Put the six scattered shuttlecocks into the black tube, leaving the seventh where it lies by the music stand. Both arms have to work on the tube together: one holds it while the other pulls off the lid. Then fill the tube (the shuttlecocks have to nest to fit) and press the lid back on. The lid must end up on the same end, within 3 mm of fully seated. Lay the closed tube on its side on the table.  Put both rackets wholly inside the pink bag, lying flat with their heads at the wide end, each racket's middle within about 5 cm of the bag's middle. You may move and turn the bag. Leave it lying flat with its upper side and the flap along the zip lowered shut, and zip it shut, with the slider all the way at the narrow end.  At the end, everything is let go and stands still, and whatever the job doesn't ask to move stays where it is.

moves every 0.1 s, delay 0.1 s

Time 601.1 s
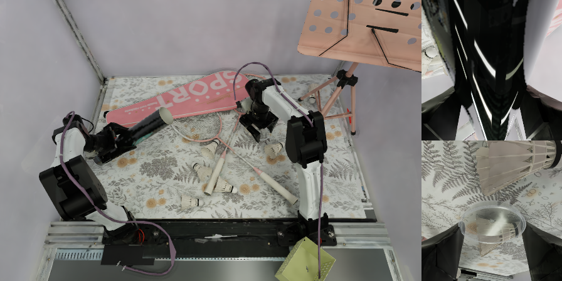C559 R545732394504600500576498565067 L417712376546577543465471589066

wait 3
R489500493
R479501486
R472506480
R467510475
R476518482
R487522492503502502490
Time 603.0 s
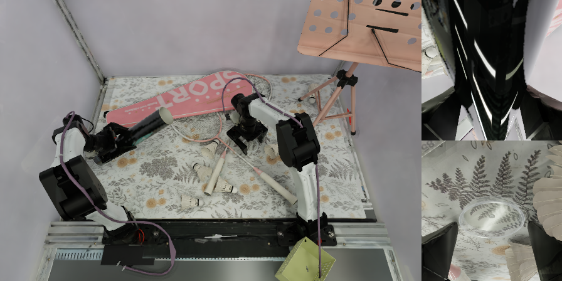C559 R535743387504600499576498566085 L417712376546577543465471589066

hold
hold
hold
R501478501500503501500
R501456502500506501500
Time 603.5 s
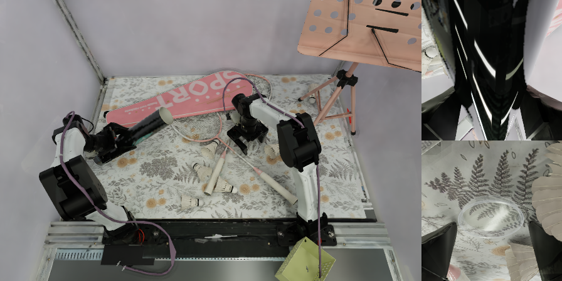C559 R535743386503600500576498565086 L417712376546577543465471589066

R502451507500514501500
R501451512502520502500
R503464510502524502500
R505477506500526502500
R503482506499527502500
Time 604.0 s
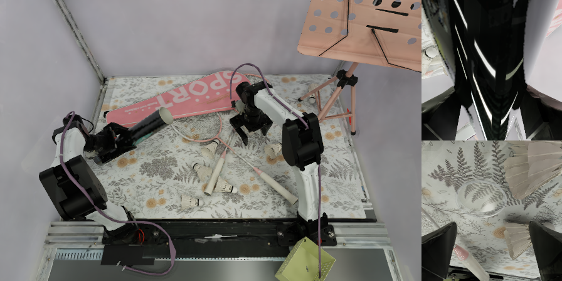C559 R537732390502600501587497550086 L417712376546577543465471589066

R501484510500527503500
R499486512501528503500
R499491511500528503500
R500494510499528503500
R499495512499528503500
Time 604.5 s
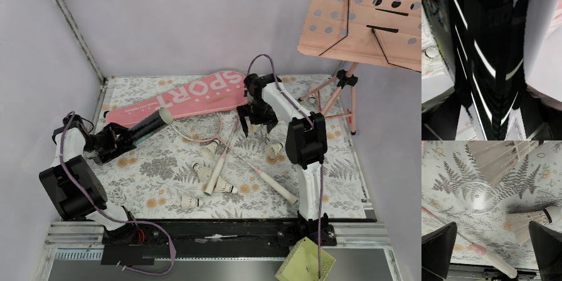C559 R540726394500600503598499519086 L417712376546577543465471589066

R500497513498528503500
R500499513498528503500
R500500512497527503500
R500500511497527503500
R499499513497528503500
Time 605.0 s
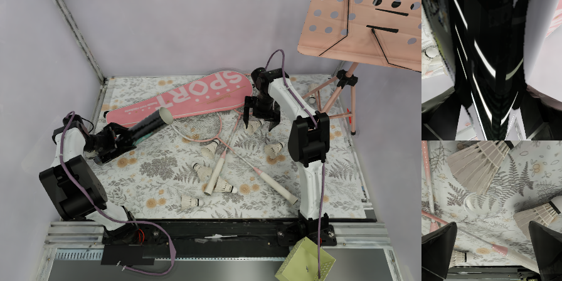C559 R541723398497600505599503486086 L417712376546577543465471589066

R500499513498528503500
R500500513498528503493
R501500513497528503493
R500499514498528504489
R500499515498528504494
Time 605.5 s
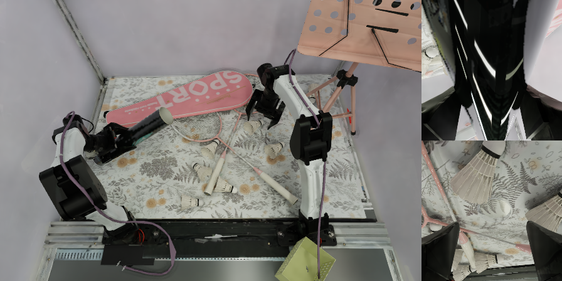C559 R543721402495600507587508451079 L417712376546577543465471589066

R500500512498526504490
R500500512498524503494
R499501512498520503495
R499500512498519503493
R500501511498519503493
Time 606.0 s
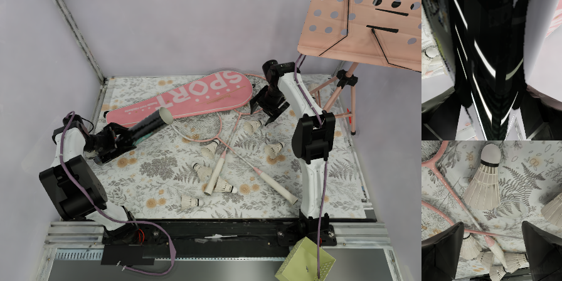C559 R544719405493599509571511431068 L417712376546577543465471589066

R501502510497519502495
R500504507497514502500
R499504505498508501500
R498506503498504500500
R498506502
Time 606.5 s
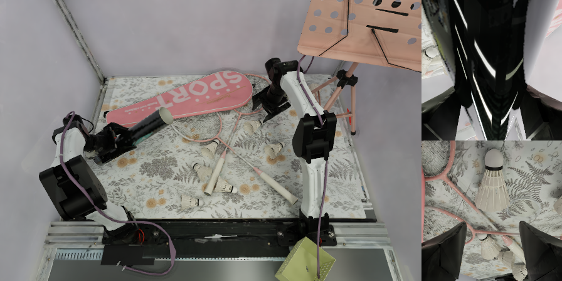C559 R544718407492599510558513420063 L417712376546577543465471589066

R498506502
R498506502
R499505501
R499504500
hold
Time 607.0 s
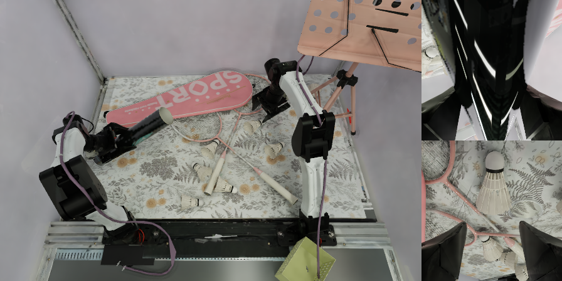C559 R544720408492599508557511418063 L417712376546577543465471589066

hold
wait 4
R497514502500501500500
R494529503
R493536503500502500500
R494542503
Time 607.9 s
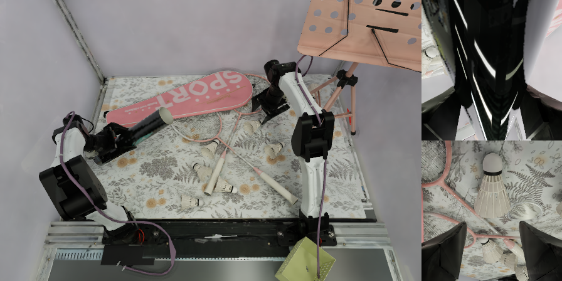C559 R544723407493599507556510418063 L417712376546577543465471589066

R492540507
R491538507
R491537505
R489529500
R487522497
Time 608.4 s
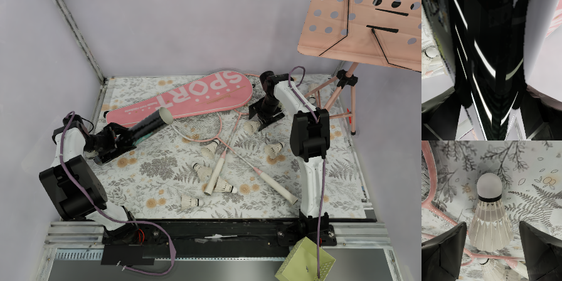C559 R542736407493600506555509417063 L417712376546577543465471589066

R489514498
R493508499
R497504500
R500503500
R501503498
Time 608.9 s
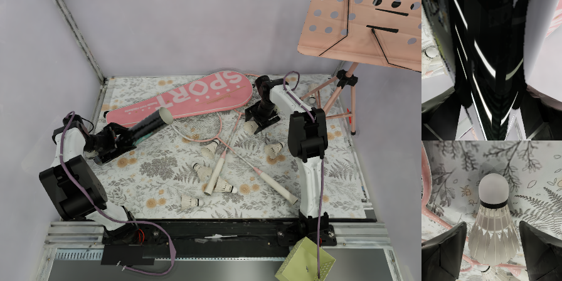C559 R539740407492599507555510417063 L417712376546577543465471589066

R501503498
R501502498500501500465
R500499500501501500465
R500496502501501500475
R500496501501500500479
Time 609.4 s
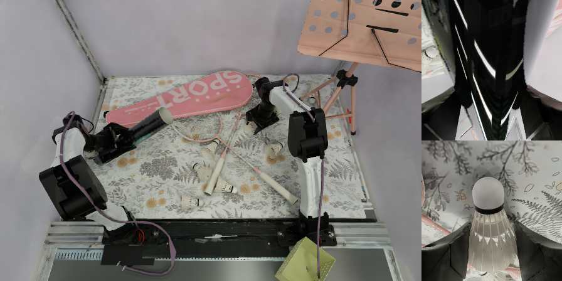C559 R539742406492600506555509417049 L417712376546577543465471589066

R500496501501500500479
R500496501501500500480
R500476500
R501456500
R501437500
R501423500
R503440495
R504464489
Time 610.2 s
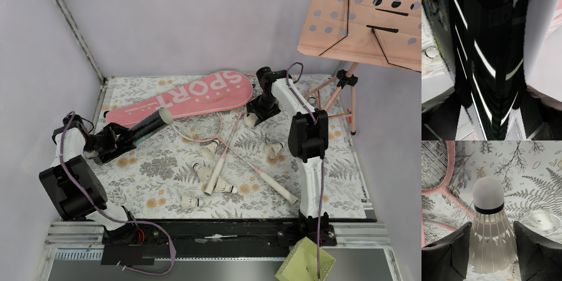C559 R538727409491599511554514417049 L417712376546578543465471589066

R504486486496500498490
R504496489496500498490
R502496494
R501496495
R501496496
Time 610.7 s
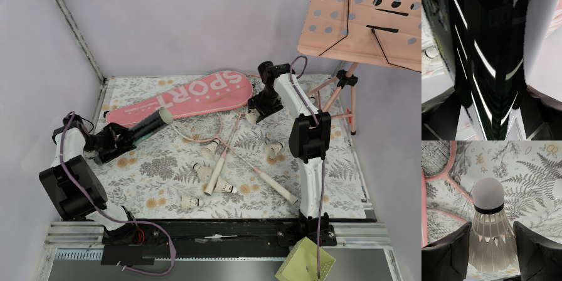C559 R539722407492599509554512417049 L417712376546578543465471589066

R500495498
R500495500
R499495501
R499495502
R499495502
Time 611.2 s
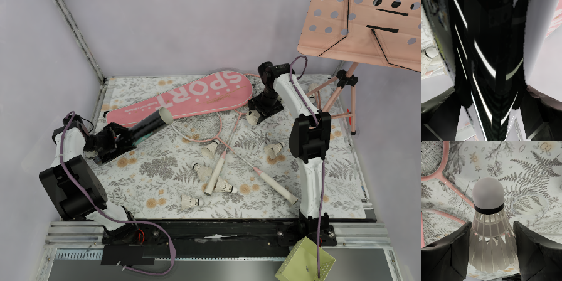C559 R539722406493600507554510417049 L417712376546578543465471589066

R499496503
R500498502
hold
hold
R500502500
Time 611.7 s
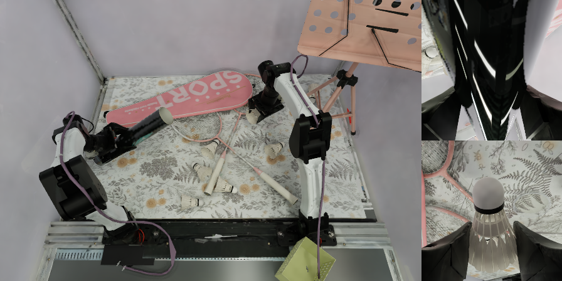C559 R539720406493599509555511417049 L417712376546578543465471589066

R500502500
R500502500
R500502500
R500502500
R500502500
R500502500
R500502499
R496498498501493497490
R492494497504485495490
R488491496506479492490
R486488496508475491490
R487484497509473490490
R489481498510473490490
R491479500511473490490
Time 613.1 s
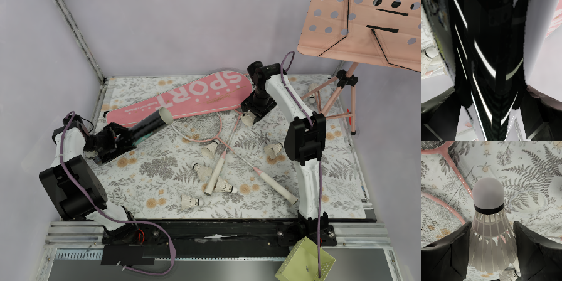C559 R533719404499599513573510433049 L417712376546578543465471589066

R491479499511473490490
R492480499511472489490
R491481501511472489490
R490482502511472489490
R490483503511473489490
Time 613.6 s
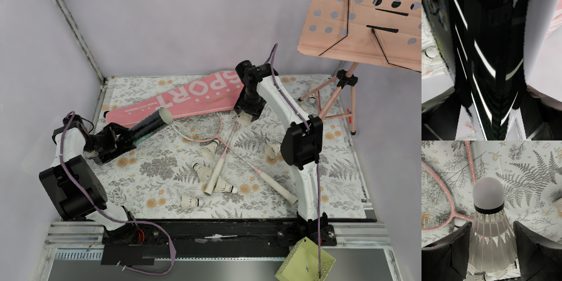C559 R529713402504597523591506460049 L417712376546578543465471589066

R489483503511473489490
R489482504512473490490
R489482504512473489490
R489483503511473489490
R489486503511473488490
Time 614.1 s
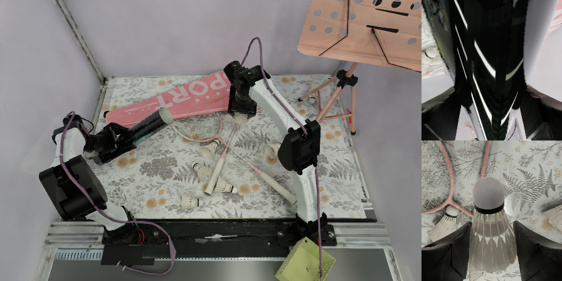C559 R523706402505594535600498491049 L417712376546578543465471589066

R489488502510473487490
R489488502510474486490
R488486503511474485490
R487486503512475485490
R487485503512475484490
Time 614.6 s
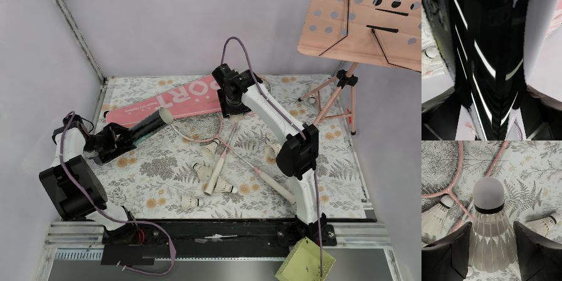C559 R516701400506588547595481524049 L417712376546578543465471589066

R487484503512476484490
R487483505512477484490
R488484504512477483490
R488484504513478483490
R487484503513478483490
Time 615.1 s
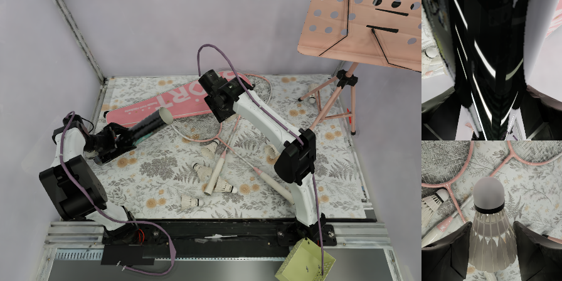C559 R510696399506582557582464545049 L417712376546578543465471589066

R486482504513478483490
R485481505513478483490
R485481505513478483490
R486482505513478483490
R485481504514478483490
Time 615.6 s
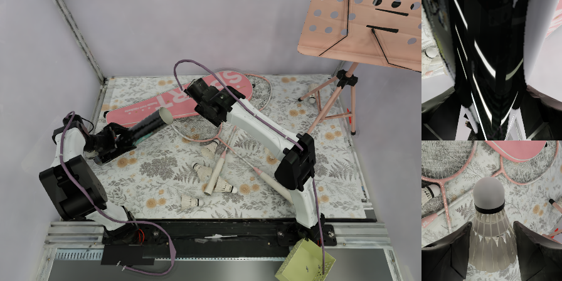C559 R503690397503574568555442560049 L417712376546578543465471589066

R484480504514479483490
R482478504515479483490
R481478504515480482490
R481479504515481482490
R481478504515482481490
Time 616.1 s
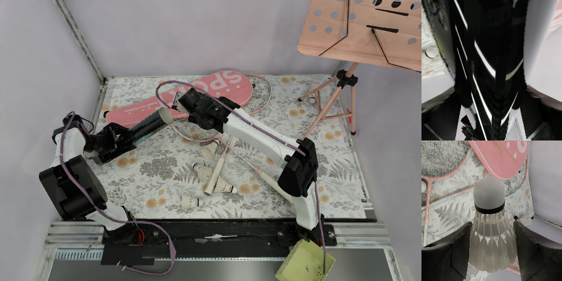C559 R496685395498565576528427563049 L417712376546578543465471589066

R481478503515482481490
R481477502515483480490
R481476501516484480490
R481475501516484480490
R481476501516485480490
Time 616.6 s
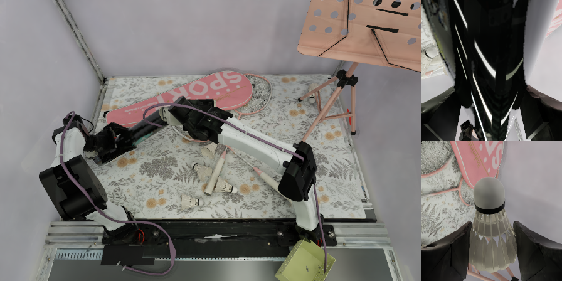C559 R487678393493554584492416553049 L417712376546578543465471589066

R481476501517485480490
R481475501517485480490
R480475500517485480490
R479473500517485481490
R477473499517485481490
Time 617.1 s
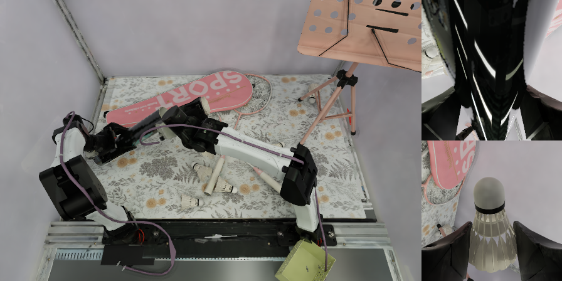C559 R479673391488543590461415535049 L417712376546578543465471589066

R475475497517485481490
R468487496514489485490
R464498496511492490490
R465506498508495494490
R466516501505498496490
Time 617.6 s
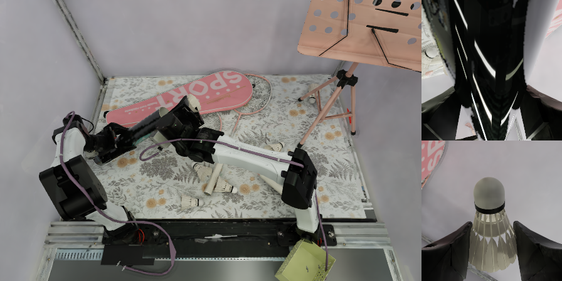C559 R471667387480534592444419518049 L417712376546578543465471589066

R469520504503500497490
R473518504503501499490
R477514503
R483511503
R484510503
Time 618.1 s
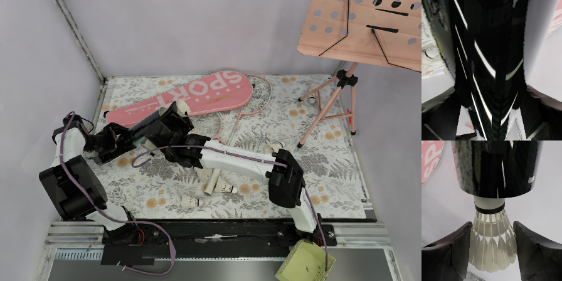C559 R462673386480533592440421515049 L417712376546578543465471589066

R485510504
R483511504
R483513503
R483513503
R485513503
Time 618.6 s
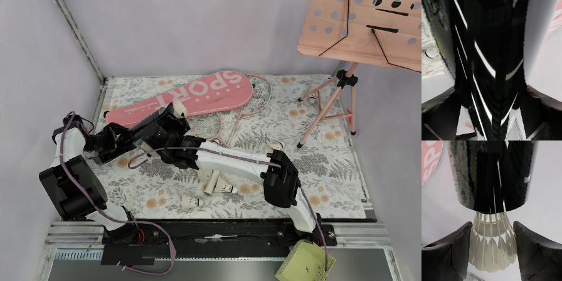C559 R460674386480532593440421514049 L417712376546578543465471589066

R487511503
R490510504
R491509504
R492509504
R492509504501501502528
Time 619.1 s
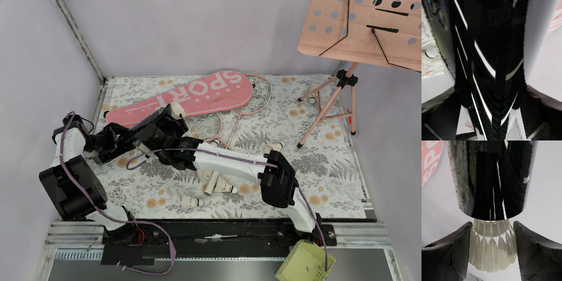C559 R458674385480532593440421514049 L417712376546578543465471589066

R493509503501501501528
R495506502500501501525
R498500501
R499496500
R501497500
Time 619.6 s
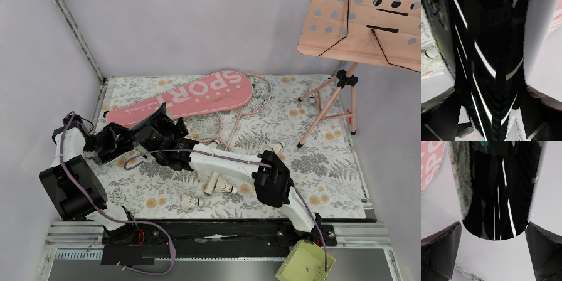C559 R456677386481531593441420514076 L417712376546578543465471589066

hold
hold
hold
hold
hold
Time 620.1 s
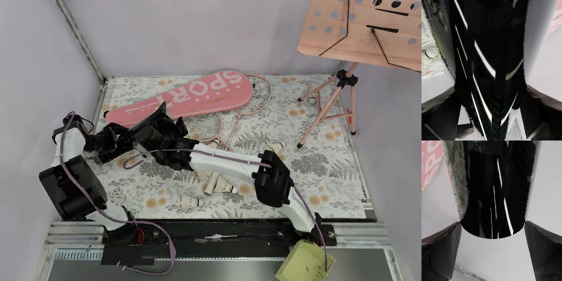C559 R456677386481531593442420514076 L417712376546578543465471589066

hold
R512490494
R524481488
R536482485495498498500
R546481482491497498500
R541494488485496498500
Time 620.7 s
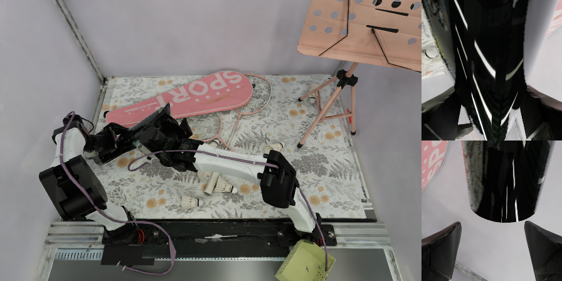C559 R463674383481534592439422516076 L417712376546578543465471589066

R533515493479494496500
R526538499474493493500
R525553502471493489500
R524554500470492490494
R522551497470492491494
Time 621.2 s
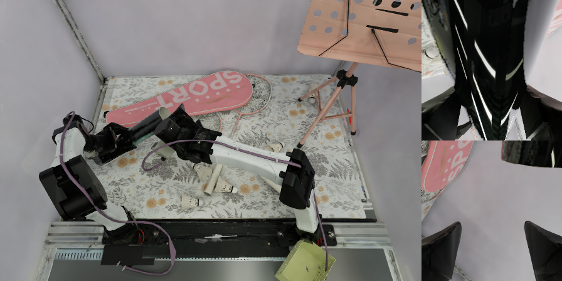C559 R472679383479552583436429529075 L417713376546578543465471589066

R521549496470492492494
R520548495470492492500
R519547496470492493500
R518548496470491493500
R517552495469490492500
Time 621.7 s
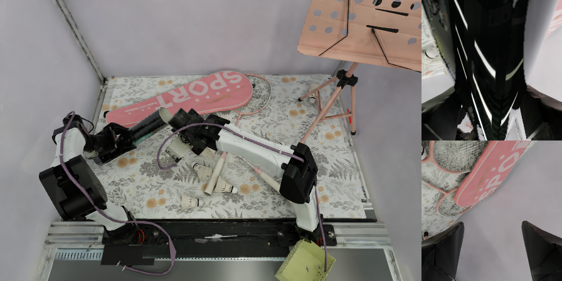C559 R480693384480576562429445545069 L417713376546578543465471589066

R518553494468490491500
R516549492470490491495
R515544491472490493495
R513538489476490494500
R509528488481492495500
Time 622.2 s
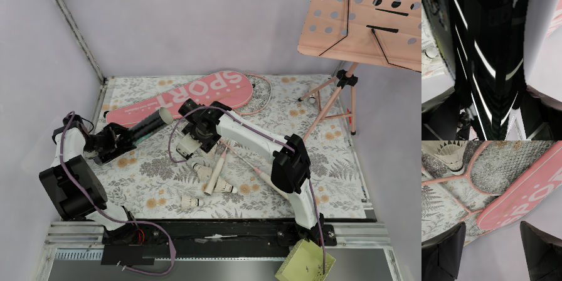C559 R487709386485593535423467554065 L417713376546578543465471589066

R507523489484493496500
R506521489485493497500
R508521490485494497500
R510521492486495497500
R509520493486495497500
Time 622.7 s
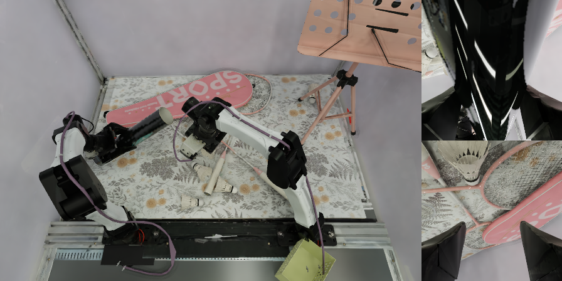C559 R489714385487596524420475554065 L417713376546578543465471589066

R508519492487495497500
R507519491487495497500
R507517491488496497500
R506514490489496498500
R505512491491497499500
